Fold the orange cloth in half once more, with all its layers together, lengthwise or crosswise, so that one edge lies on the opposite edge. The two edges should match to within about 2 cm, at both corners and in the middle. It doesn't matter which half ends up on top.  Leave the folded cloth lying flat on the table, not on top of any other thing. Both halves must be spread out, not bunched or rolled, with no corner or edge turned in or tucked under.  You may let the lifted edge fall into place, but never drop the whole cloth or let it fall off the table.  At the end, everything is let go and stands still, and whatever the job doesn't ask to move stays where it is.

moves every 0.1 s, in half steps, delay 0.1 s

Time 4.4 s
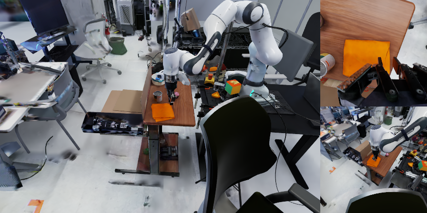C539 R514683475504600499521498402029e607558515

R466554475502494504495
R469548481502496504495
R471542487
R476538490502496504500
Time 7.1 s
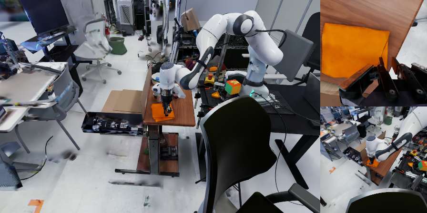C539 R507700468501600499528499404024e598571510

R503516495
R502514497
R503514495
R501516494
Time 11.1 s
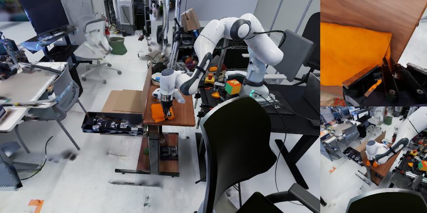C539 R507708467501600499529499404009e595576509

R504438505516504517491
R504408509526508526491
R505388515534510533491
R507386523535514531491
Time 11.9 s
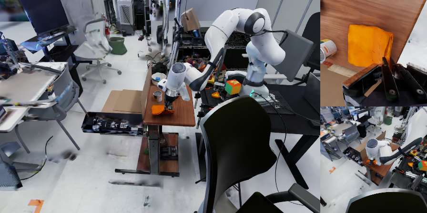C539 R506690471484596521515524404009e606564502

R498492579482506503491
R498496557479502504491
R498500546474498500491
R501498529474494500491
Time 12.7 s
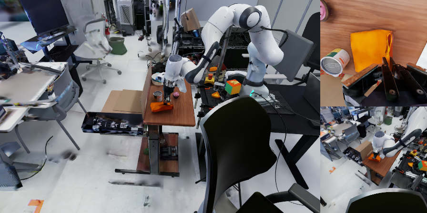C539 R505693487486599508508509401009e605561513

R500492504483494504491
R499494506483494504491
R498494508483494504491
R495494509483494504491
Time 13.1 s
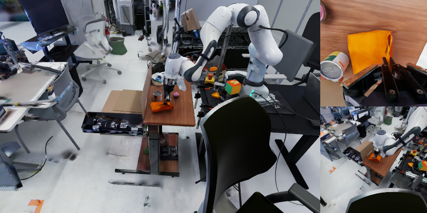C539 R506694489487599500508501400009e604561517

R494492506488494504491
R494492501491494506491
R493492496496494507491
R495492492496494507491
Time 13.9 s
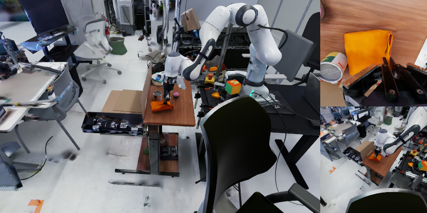C539 R505694490487599494510496401009e604561520

R499492502
R501494503
R502496504
R502498504
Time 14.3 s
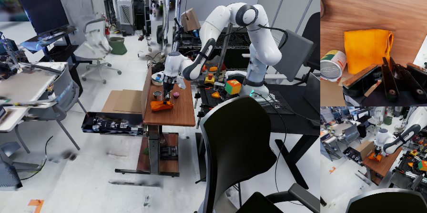C539 R505693490486599494511495401009e604560520

hold
hold
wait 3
R500484496502500501491
R502468489504500500491
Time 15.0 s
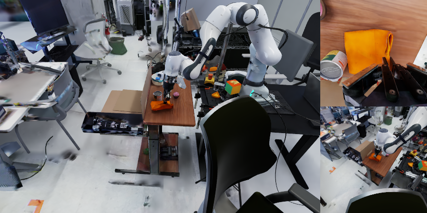C539 R505693490486599494511495401009e605560520

R503454472508498502491
R511446452513496501491
R516456437516496501491
R518468433517498499491
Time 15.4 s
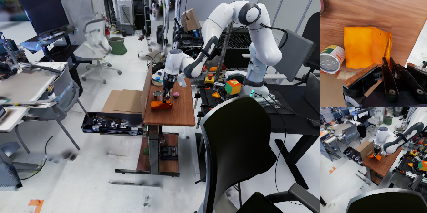C539 R505687486484599495513497401009e607558518

R513480440515500498491
R505490461513500498491
R498494473510502499491
R494498480508504498491
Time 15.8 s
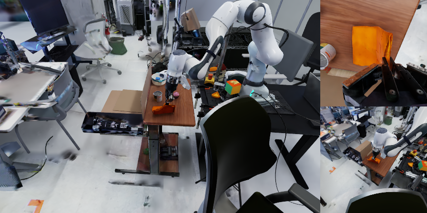C539 R508684475484599498516500401009e610556513

R493498481508506498491
R491498480507506500491
R492500479507504500491
R491502480506504499491
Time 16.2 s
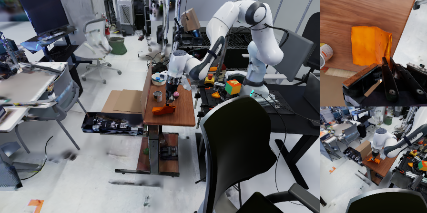C539 R509683472484599498516500401009e610556512

R491502480506504499491
R491502480506506499491
R491504485506506499491
R491504488506504499491
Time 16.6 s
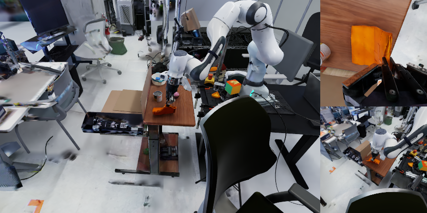C539 R509683470484599497516500401009e610556512

R490506494506504499491
R489506495506504499491
R489506495506504499491
R489506495506504499491
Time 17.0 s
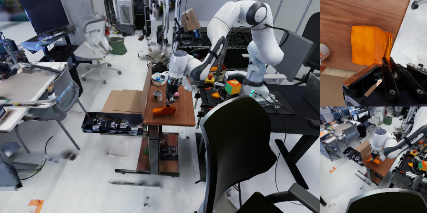C539 R509683470484599498516500401009e610556511

R489506495506504499491
R490508494
R492508498
R496506500
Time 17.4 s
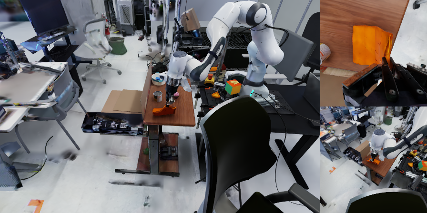C539 R508683469484599500514502401009e610557510

R496504502
R499500502
hold
R503496499
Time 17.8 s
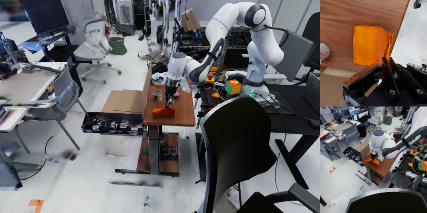C539 R507684469484599500514503401009e609558510

R504496500
R504498500
R503498502
R503498502
R503498502
R503498502
R503498502
R503498502
R503498502
R503498502
R503498502
R500512526496502500491
R498526553489504498491
R495528558487504499491
R492530563484504499491
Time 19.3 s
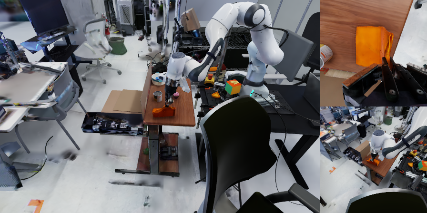C539 R507685473486599500512502401009e608558511

R491528553483502501491
R492526540485500502491
R491522525486498503491
R491520515487498502491
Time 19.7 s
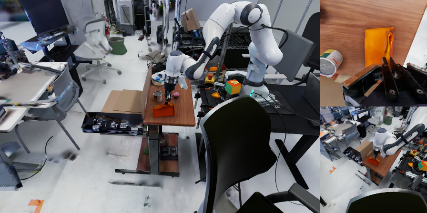C539 R507688484487599497509498400009e607558516

R489520510487498502491
R489520507489498503491
R488522509489498503491
R487522506491498504491
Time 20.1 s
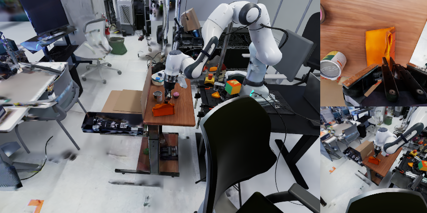C539 R507690487488599496509497400009e607558518

R487520506490498505491
R485520505490498505491
R487518502489498503491
R488516497491498504491
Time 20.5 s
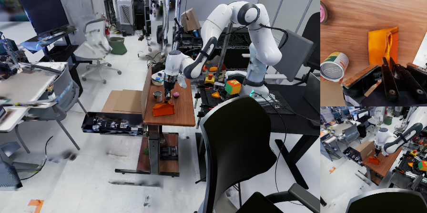C539 R507691490487599495509496400009e606559520

R487514494491498504491
R487512490491498504491
R487510490491498504491
R487510490491498504491
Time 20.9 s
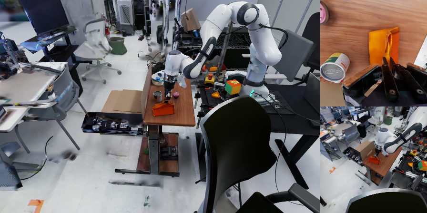C539 R507692491488599494509495400009e605559520

R487510490492498505491
R490510494493498503491
R493508496
R495504497
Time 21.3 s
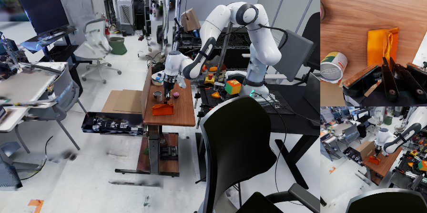C539 R506693490486599491510493401009e605560521

R497500498
R497498498
R497498498
hold
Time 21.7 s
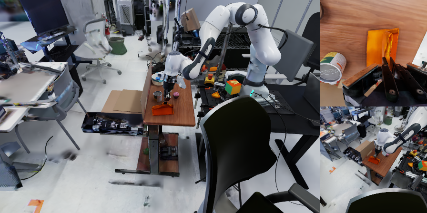C539 R505693490486599490510492401009e604560522

hold
hold
hold
hold
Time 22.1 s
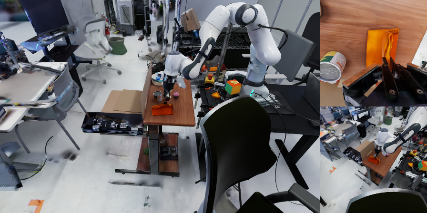C539 R505693489486599490510492401009e604560522

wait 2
R501510510493496500491
R499518521485492498491
R497524531471494498491
R495528539459498498491
R491528541457504497491
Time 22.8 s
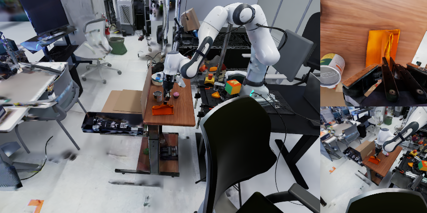C539 R505695491488598481512483402009e603562527

R491526537463506496491
R491522525469506497491
R494514506480504497491
R495512497486502496491
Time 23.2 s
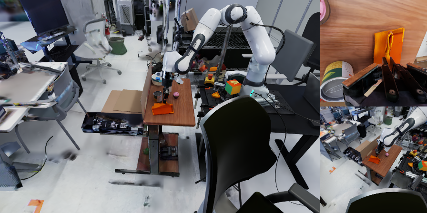C539 R504700499489592463508464407009e600567541

R499510494490502496491
R501510498491502495491
R502512504490502494491
R504514509491502492491
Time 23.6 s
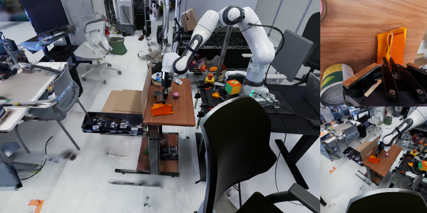C539 R503701499489591460506460408009e599569544

R504512509493502493491
R504508505494502494491
R504504500
R507502500
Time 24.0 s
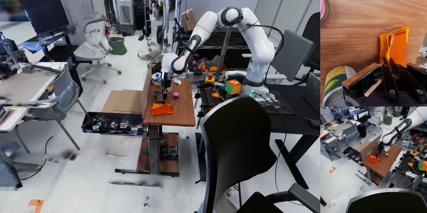C539 R503703500490590457504457410009e598571546

R508500498
R508500498
R507500500
R506500501
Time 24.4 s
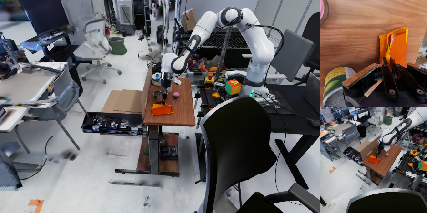C539 R503703500491590457503457410009e598572546

R504502500
hold
hold
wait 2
R499496506500498500514
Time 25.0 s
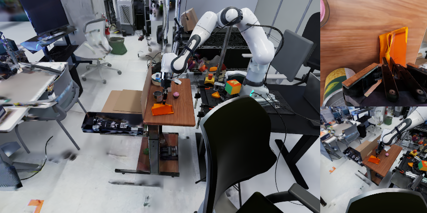C539 R504703500492590456503456410009e598572547

R500492512500498500511
R498472515507500500518
R497450517514500497510
R497418517526502495518
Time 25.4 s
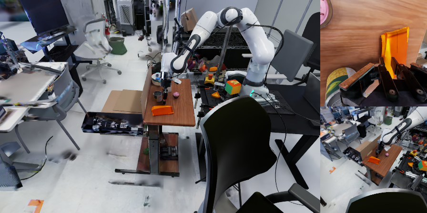C539 R504702501492589456504456410024e599571546

R500390519537502493512
R501370517545504492523
R504360512547506492514
R506358513549508493523
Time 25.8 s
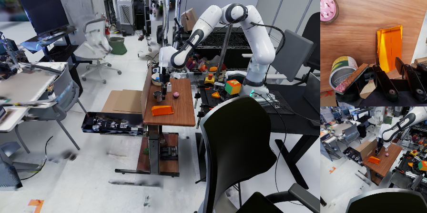C539 R503690502496594467504467406042e602564540

R507364516549508493517
R506402518537508497509
R504440517523508500500
R503474518515508502500
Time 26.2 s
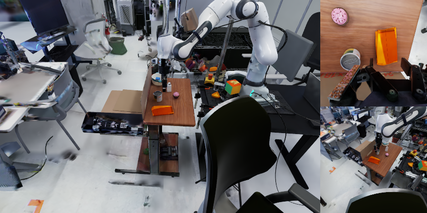C539 R503673501500599485503485401062e609556531

R501492522511506502500
R500496519511506502500
R500494512511506502500
R501494506508504502500
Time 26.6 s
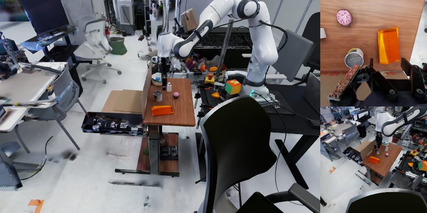C539 R503671503500599488502488401062e610555530

R501492498
R500490500
R501492503
R502496504
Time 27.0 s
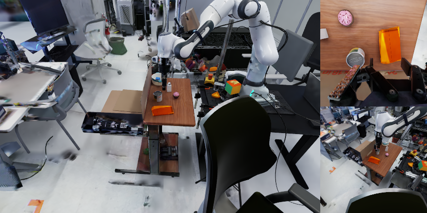C539 R503671503499600490500490400062e610555529

R503500502
R504502500
R503504499
hold
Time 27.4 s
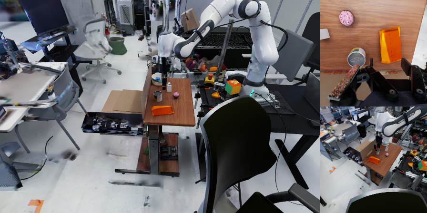C539 R504670503499600491500491400062e610554529

hold
hold
hold
hold
hold
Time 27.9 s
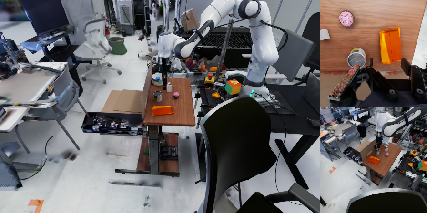C539 R504671503499600491500491400062e610554529

hold
hold
hold
hold
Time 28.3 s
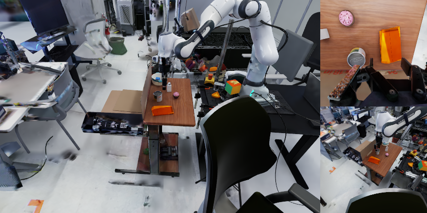C539 R504671503499600491500491400062e610554529

hold
hold
hold
hold
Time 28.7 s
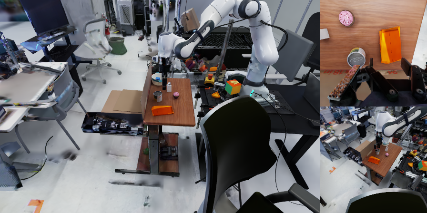C539 R504671503499600491500491400062e610554529

hold
hold
hold
hold
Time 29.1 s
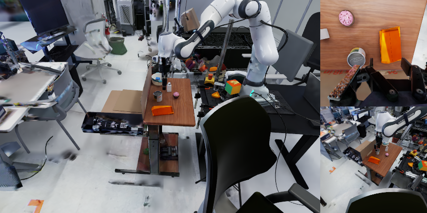C539 R504671503499600491500491400062e610554529

hold
hold
hold
hold
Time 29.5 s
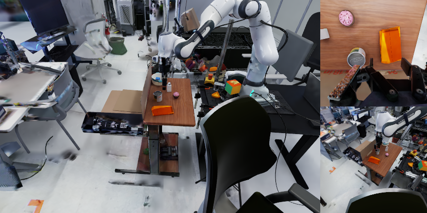C539 R504671503499600491500491400062e610554529

done
